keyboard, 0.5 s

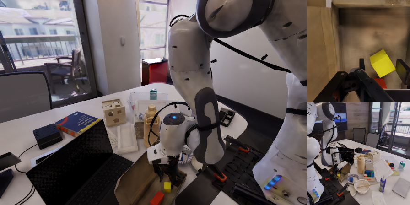R 71 622 407, 0 100 0, 81 0 -58, 53. Camera 662, 1 48 88, 100 -2 0

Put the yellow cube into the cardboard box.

> x1
